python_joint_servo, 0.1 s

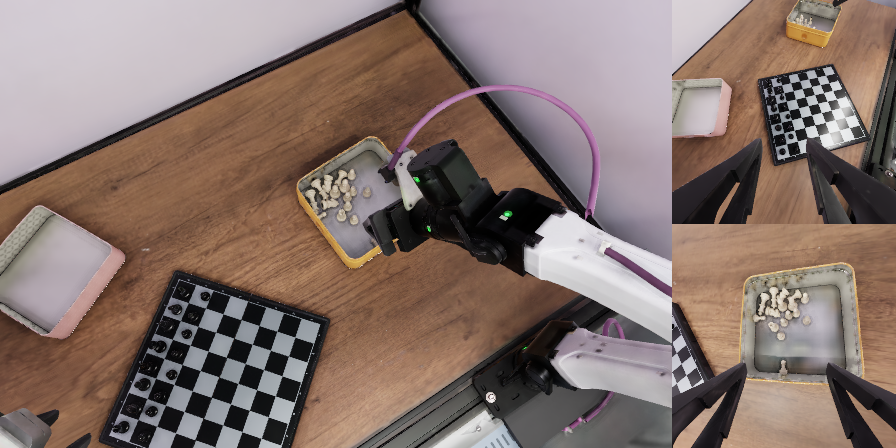R joints 13 73 45 -26 -3 13, 318 -221 112, 54 18 -82, 7 -98 -17, 81. L joints 20 77 67 -73 43 80, 261 278 203, 32 -60 -73, -88 -47 0, 44. Camera 152 -9 750, 29 -19 -94, -52 -86 2
right.servo_j([0.225, 1.282, 0.779, -0.454, -0.058, 0.224])
right.gripper.move(0.081)
left.servo_j([0.347, 1.341, 1.173, -1.280, 0.749, 1.389])
left.gripper.move(0.044)

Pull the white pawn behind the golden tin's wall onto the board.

right.servo_j([0.236, 1.312, 0.810, -0.431, -0.074, 0.196])
left.servo_j([0.323, 1.363, 1.200, -1.320, 0.735, 1.426])
left.gripper.move(0.043)
